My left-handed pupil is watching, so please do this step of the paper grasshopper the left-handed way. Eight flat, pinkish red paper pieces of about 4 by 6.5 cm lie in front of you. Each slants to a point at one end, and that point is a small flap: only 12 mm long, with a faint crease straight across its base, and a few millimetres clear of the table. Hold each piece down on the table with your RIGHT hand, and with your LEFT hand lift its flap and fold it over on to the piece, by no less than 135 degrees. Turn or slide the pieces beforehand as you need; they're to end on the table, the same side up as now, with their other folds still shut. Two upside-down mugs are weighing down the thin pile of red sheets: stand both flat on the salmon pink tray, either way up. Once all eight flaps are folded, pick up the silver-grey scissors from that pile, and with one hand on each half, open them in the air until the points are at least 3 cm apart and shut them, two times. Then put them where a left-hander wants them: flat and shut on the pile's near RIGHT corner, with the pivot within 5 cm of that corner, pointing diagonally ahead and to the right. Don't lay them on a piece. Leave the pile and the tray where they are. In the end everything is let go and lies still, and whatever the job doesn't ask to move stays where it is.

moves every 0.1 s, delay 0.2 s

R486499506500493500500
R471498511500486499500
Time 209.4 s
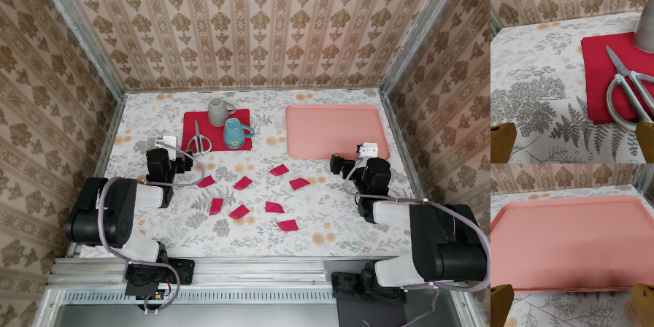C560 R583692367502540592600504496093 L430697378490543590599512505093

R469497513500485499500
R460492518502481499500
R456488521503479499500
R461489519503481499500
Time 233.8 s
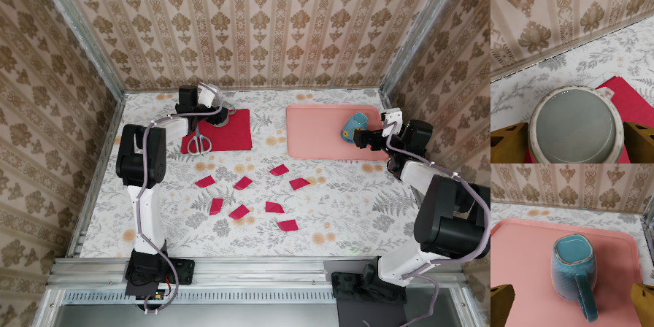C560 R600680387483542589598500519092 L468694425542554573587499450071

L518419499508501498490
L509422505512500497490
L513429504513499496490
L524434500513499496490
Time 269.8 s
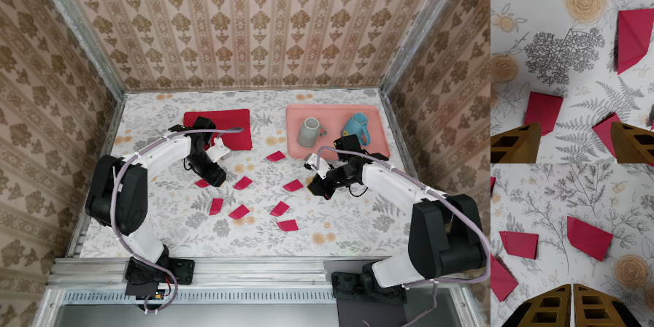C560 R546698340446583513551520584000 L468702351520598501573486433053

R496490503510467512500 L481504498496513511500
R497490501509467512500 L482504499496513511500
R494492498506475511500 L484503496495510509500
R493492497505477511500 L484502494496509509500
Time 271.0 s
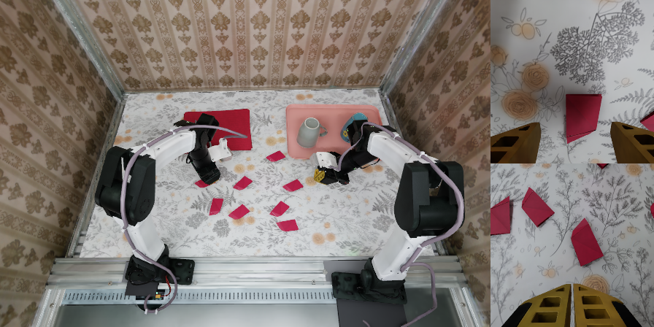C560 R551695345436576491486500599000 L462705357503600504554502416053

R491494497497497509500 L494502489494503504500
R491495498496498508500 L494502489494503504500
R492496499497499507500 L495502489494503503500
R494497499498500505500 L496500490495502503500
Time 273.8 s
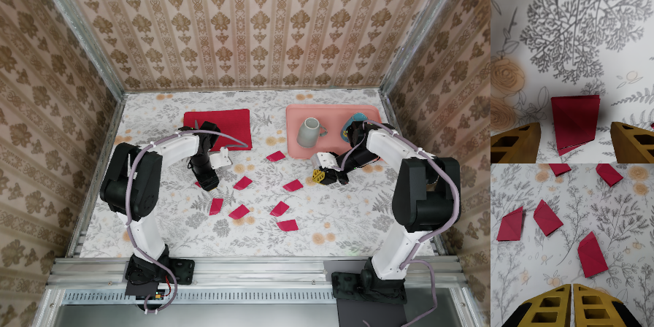C560 R549694344430570486481500598000 L460712353499600499550499414053

L500504501
L501501502
hold
hold
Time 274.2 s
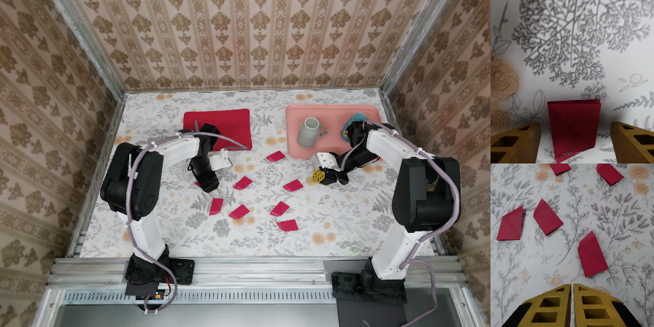C560 R549694344431571486480500598000 L460714353499600499550500414053

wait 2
L499500499499499500495
L499500499499499500495
L499500499499499500495
L499500499500499500495
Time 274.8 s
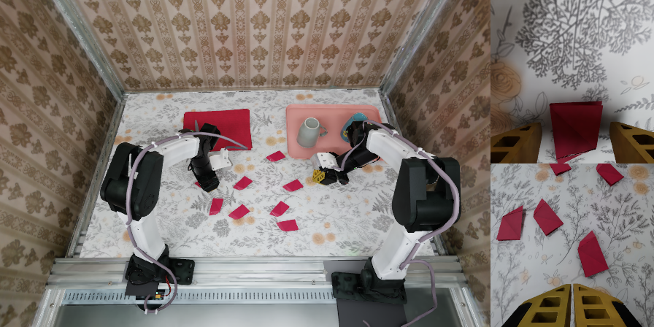C560 R549694344431571486480500598000 L460714353499600500550500414050

L499500499500499500495
L499500499500499500495
L500500500500499500495
L500499500500500500495
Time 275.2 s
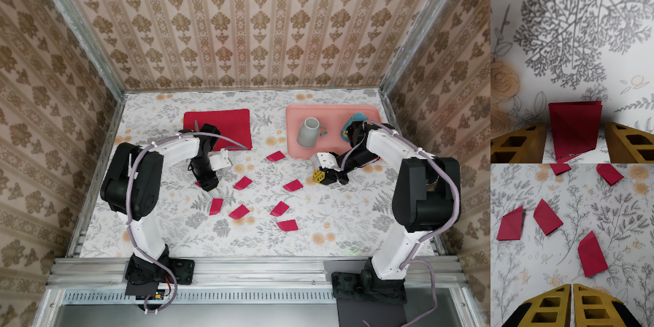C560 R549694344431571486480500598000 L460714353499600499551500414043

L500499500500500500495
L500499500500500500495
L500499500500500500495
L500499500500500500495
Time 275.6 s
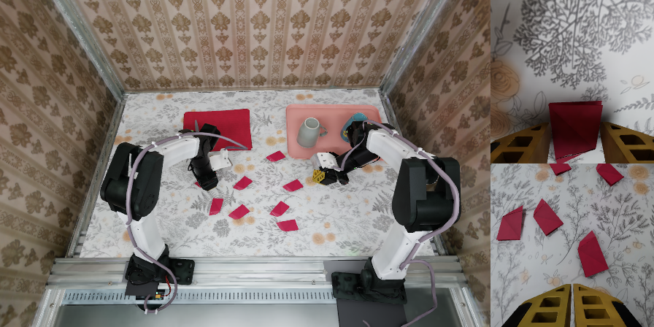C560 R549694344431571486480500598000 L460714353499600499551500414037

L500499500500500500495
L500499500500500500509
hold
hold
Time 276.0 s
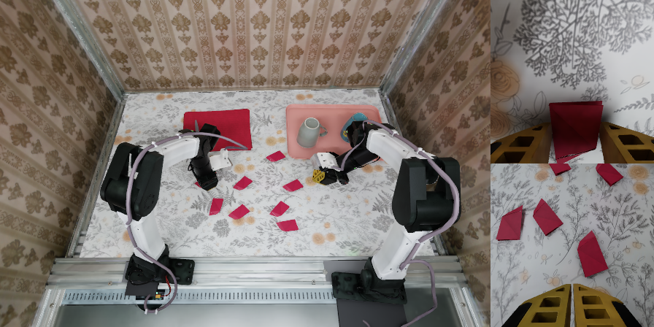C560 R549694344431571486480500598000 L460714353499600499551500414035

L500495500
L500491500
L500486500
L500482500
L503482495501493500500
L507484492502488499500
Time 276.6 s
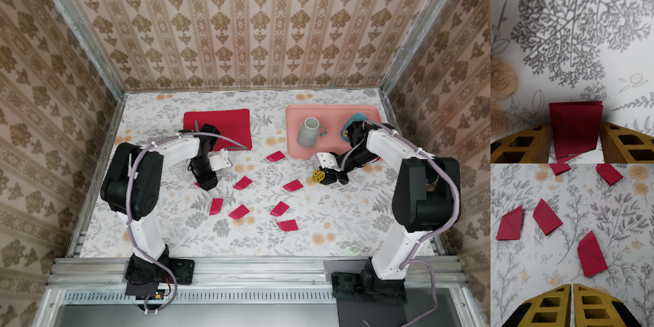C560 R549694344431571486480500598000 L460714352499600498551499414036

L509485490502486499500
L507487490502489499500
L503490491501473499500
L500491493501456500500
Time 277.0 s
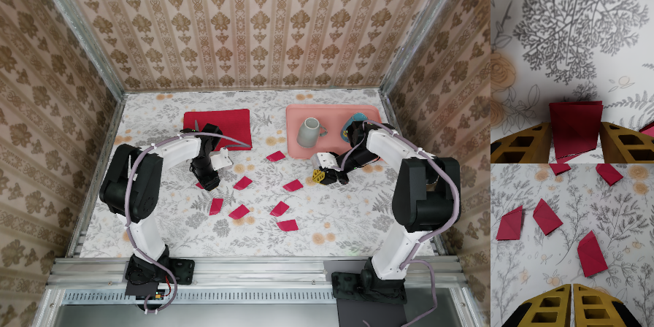C560 R549694344431571486480500598000 L462712351499600498559500419036

L500494495501456500500
L501497496501462500500
L501498496501473499500
L502500497502483499500
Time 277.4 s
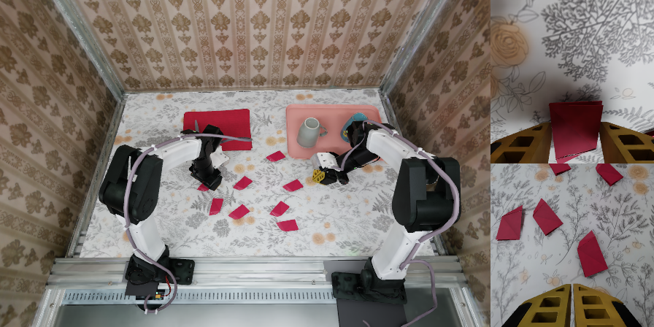C560 R549694344431571486480500598000 L462712350498600498583500444036

L503502499502491499500
L504502502503496498500
L505501504504498498500
L505501504503500498500
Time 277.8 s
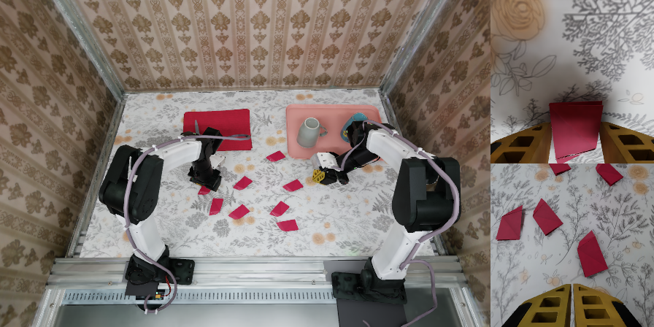C560 R549694344431571486481500598000 L461713348498600496592501460036

L505499504503500498500
L504499503503500498500
L504499503503500498500
L504499503502501498500
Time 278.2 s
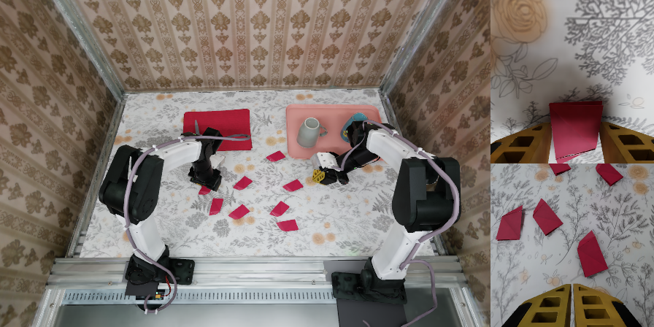C560 R549694344431571486481500598000 L461714348498600497592501461036

L504499502
L503499501
L502499500
hold
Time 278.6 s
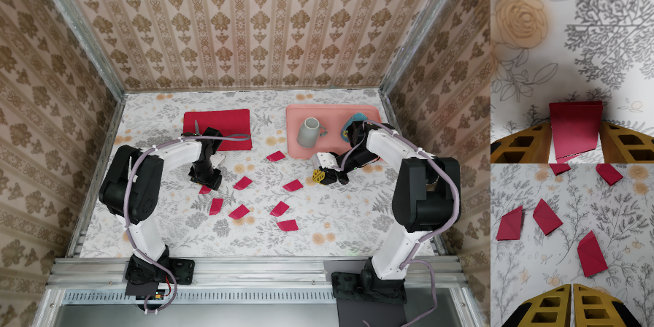C560 R549694344431571486481500598000 L462714349499600498592501461036

hold
hold
hold
L500499500500500500514
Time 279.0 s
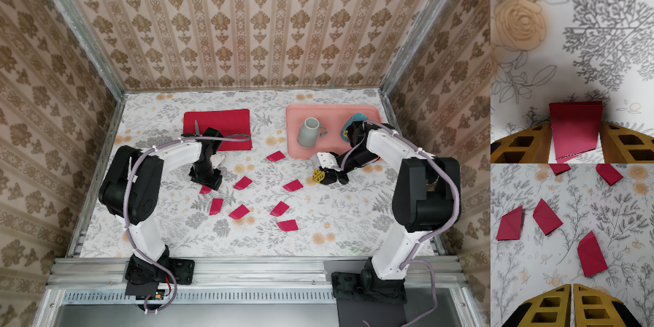C560 R549694344431571486481500598000 L462714349499600499592501461036

L500499500500500500511
L500499500500500500505
hold
hold
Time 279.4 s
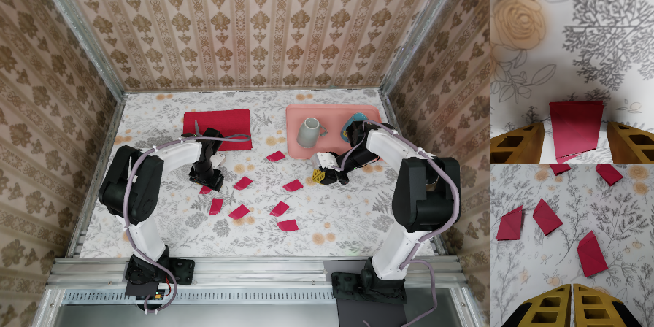C560 R549694344431571486481500598000 L462714349499600499592501461048

hold
L500491500
L500483500
L500473500
L501465501
L516470503500504500500
L530480501499509500500
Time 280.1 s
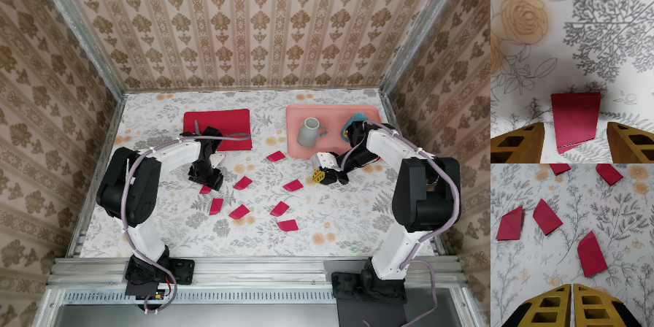C560 R549694344431571486481500598000 L462711349499600499592501461047

L540490499498512501500
L529498498497509502500
L527504499495508503506
L526505499495508504506
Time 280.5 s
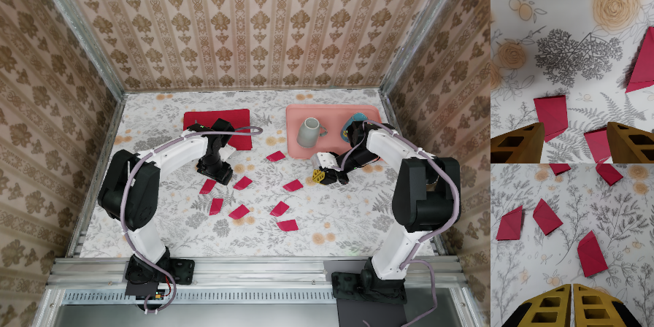C560 R549694344431571486481500598000 L472703351502600504587501451047

L531504501496509503500
L529504500496509503500
L515505499496505503500
L511508500496505504500
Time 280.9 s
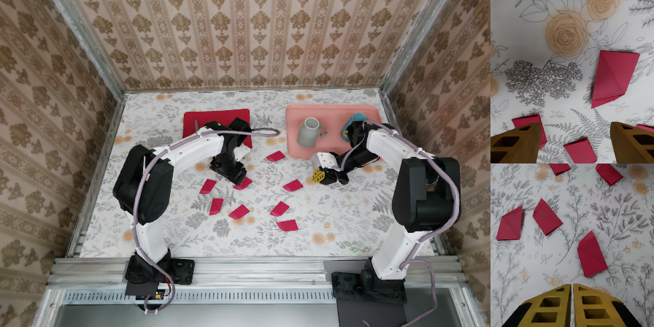C560 R549694344431571486481500598000 L483702352502600503582501443053

L509509499496506504500
L512510500496507503500
L511510500496507503500
L509509500496506503500
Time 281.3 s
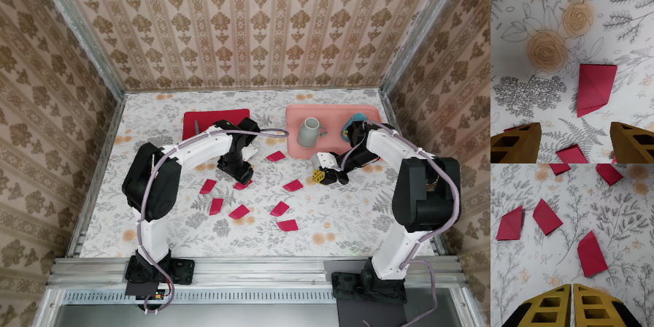C560 R549694344431571486481500598000 L487703352501600503580501439053

L509509500497506503500
L508509500497506503500
L508509500497506503500
L506509501497505503500
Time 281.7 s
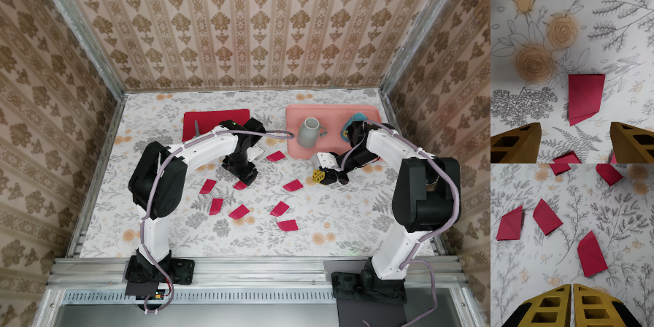C560 R549694344431571486481500598000 L491703352501600503576501435053

L503508500497504503500
L501508500496503503500
L500508500496502503500
L500508500497502503500
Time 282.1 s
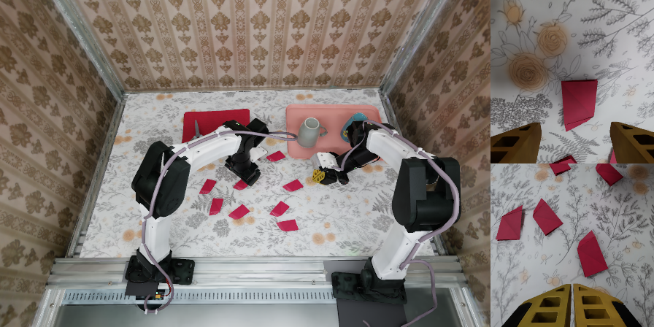C560 R549694344431571486481500598000 L493704353501600503574501433053

L500508499496502503500
L499507499497501503500
L500504499
hold
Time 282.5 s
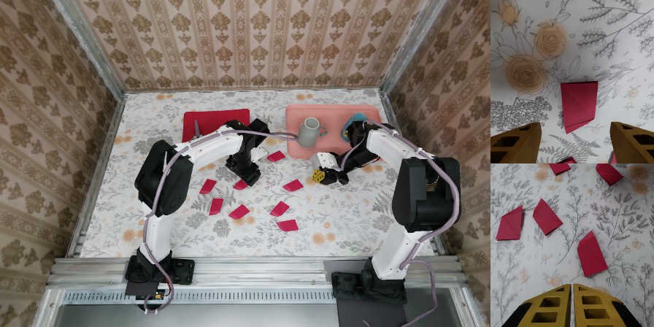C560 R549694344431571486481500598000 L493705353500600501573501432053

hold
hold
hold
hold
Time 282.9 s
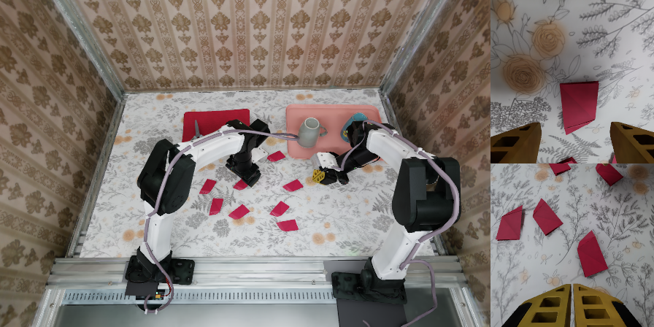C560 R549694344431571486481500598000 L493706353499600499573501432053

L500507499
L501512498500498500500
L501515497
L501516497500497499500
L500517498501497499500
L501517500501496499500
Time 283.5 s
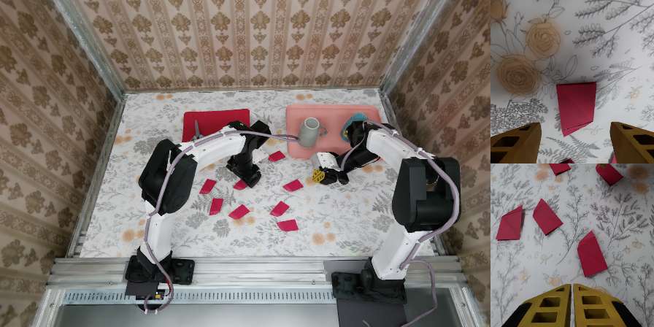C560 R549694344431571486481500598000 L493707352498600499573501431053

L502517501501496499500
L502516502501497499500
L501515501501497499500
L500514501502497499500
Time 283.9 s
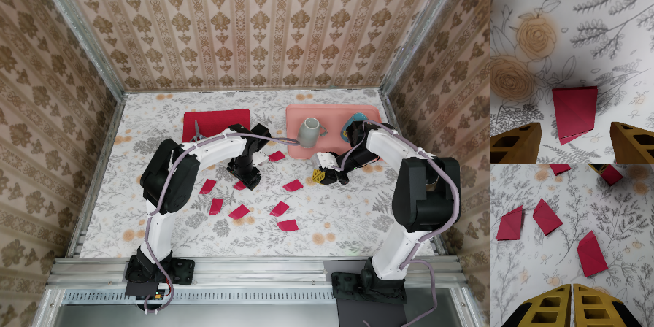C560 R549694344431571486481500598000 L493710351497600498573501431053

L500511500502497498500
L500509501502497499500
L501507501502497499500
L501506502502497498500
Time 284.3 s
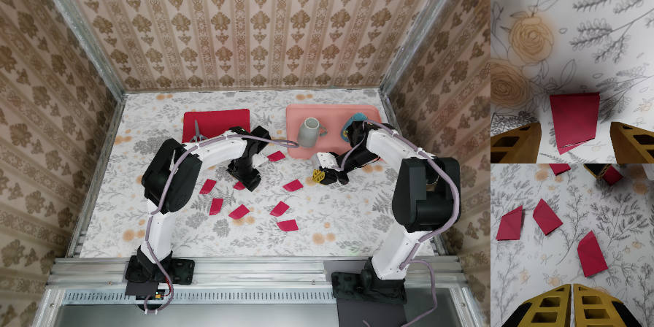C560 R549694344431571486481500598000 L493712351497600498573501432053

L501506502502497499500
L500504501501497499500
L501502502
L500501501
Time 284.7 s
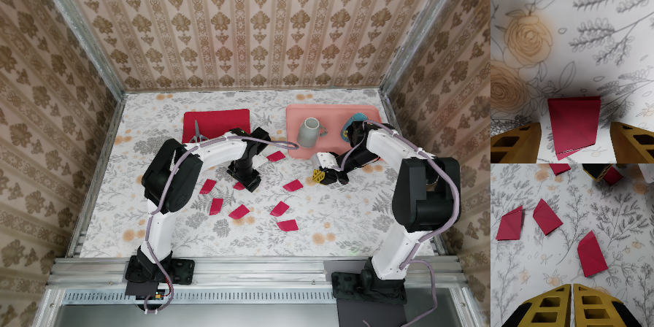C560 R549694344431571486481500598000 L493713351498600499574501432053

hold
hold
hold
hold
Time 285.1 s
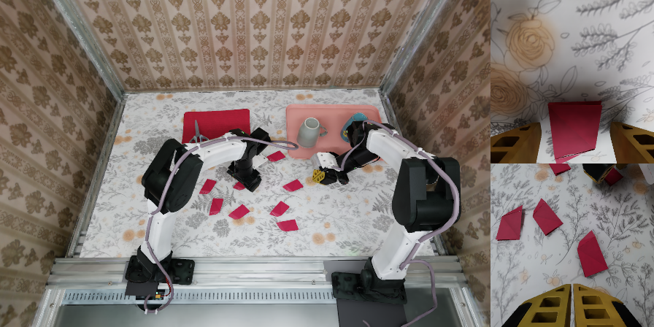C560 R549694344431571486481500598000 L493714351499600500575501434053

L499499500500500500495
L499499500500500500495
L499499500500500500495
L499499500500500500495
L499499500500500500495
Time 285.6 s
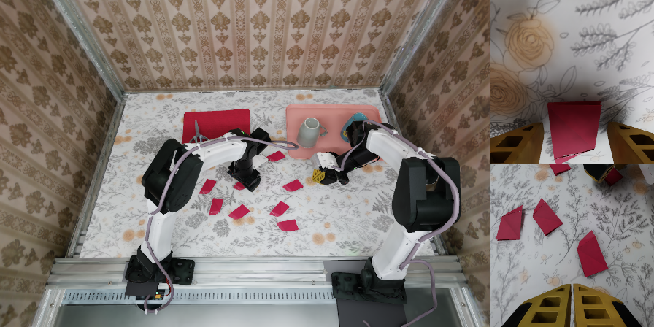C560 R549694344431571486481500598000 L493714351499600499575500434048

L499499500500500500495
L499499500500500500495
L499499500500500500495
L499499500500500500495
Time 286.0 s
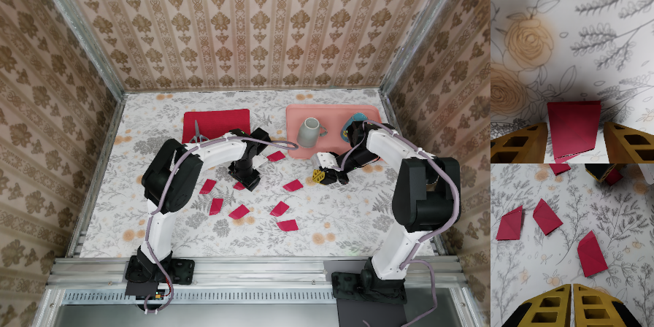C560 R549694344431571486481500598000 L493714351499600499575500434041

L500499500500501500495
L500499500500501500495
L500499500500501500495
L500499500500500500495
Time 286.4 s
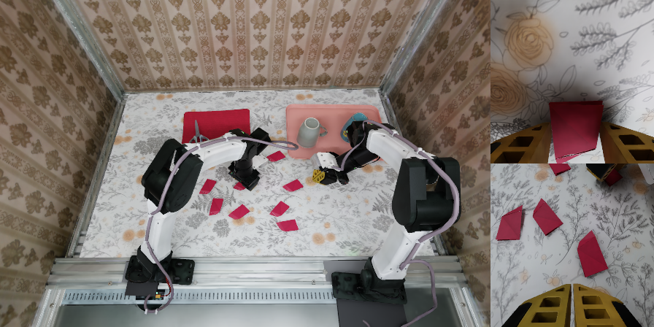C560 R549694344431571486481500598000 L493714351499600499575500434036

L500499500500500500509
hold
L500495500
L500491500
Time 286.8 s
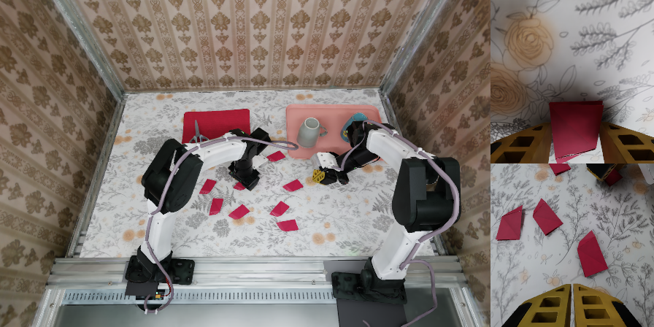C560 R549694344431571486481500598000 L493714351499600499575500434035

L500486500
L500482500
L500468500
L501454502
L514457505
L524466505502501498500
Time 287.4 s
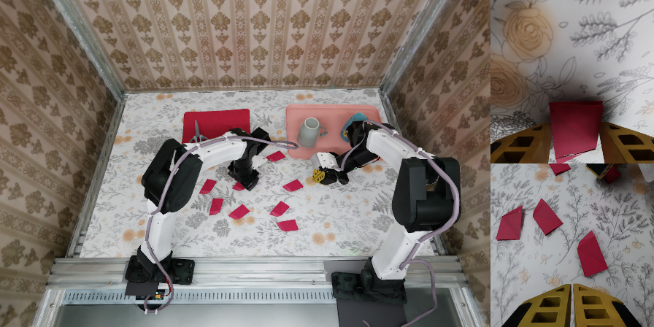C560 R549694344431571486481500598000 L493712351497600497575500434036

L531478504
L534490500
L522502497497500504500
L508516495496499504500
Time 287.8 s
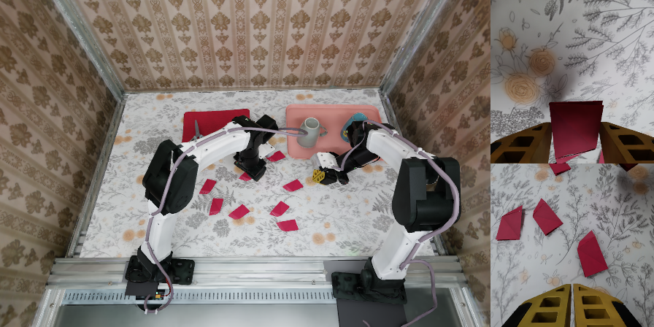C560 R549694344431571486481500598000 L501701355502600503574500432036

L498521494496498504500
L498523496497498503500
L499521497498498503500
L502520500
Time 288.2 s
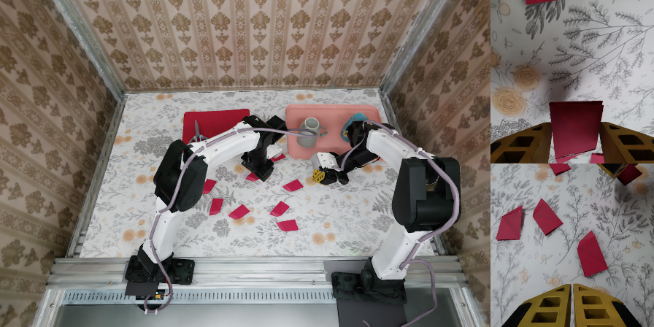C560 R549694344431571486481500598000 L504703354500600501573500432036

L504519502
L504519502
L504520502
L504520501
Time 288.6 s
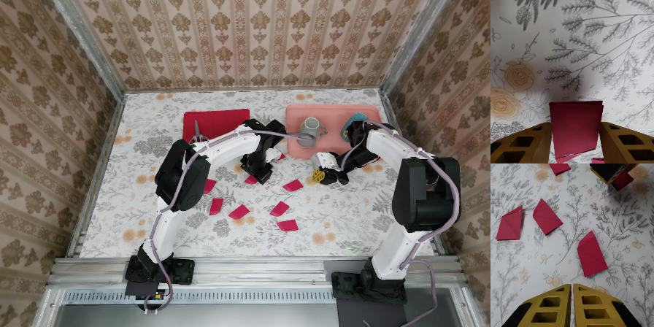C560 R549694344431571486481500598000 L504707353499600499574500432036

L504519502
L504517502
L504516501
L504514501
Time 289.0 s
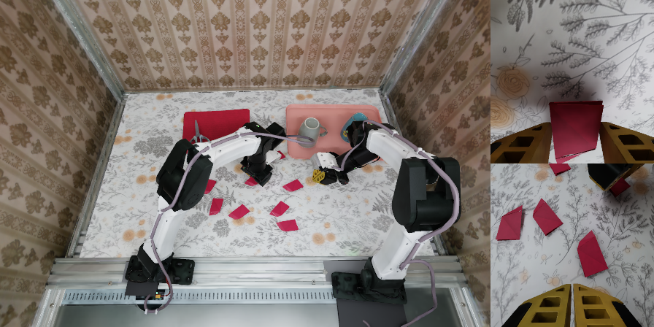C560 R549694344431571486481500598000 L504710353499600499574500432036

L503512501
L503511501
L503510500
L502510500
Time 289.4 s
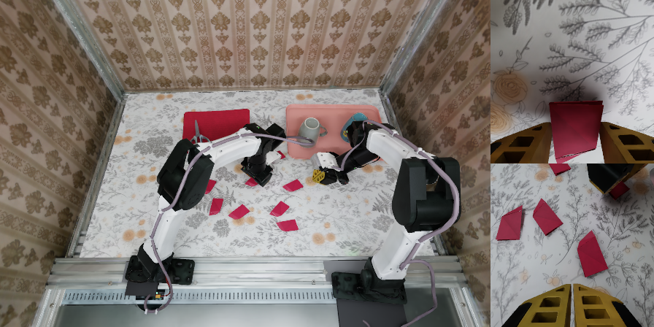C560 R549694344431571486481500598000 L504711353499600500574500432036

L502510500
L502509500
L502506500
L502502500
